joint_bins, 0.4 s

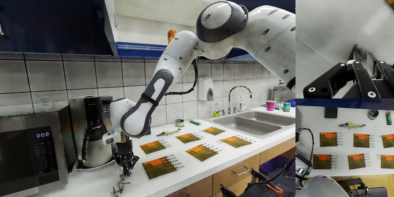R joints 18 40 23 -111 -27 144 -75, 464 391 15, -1 -3 -100, -76 -65 3, 18. Camera -46 487 424, 91 -39 -13, -40 -91 -5

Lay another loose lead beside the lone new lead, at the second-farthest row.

128 128 128 128 128 128 128 50
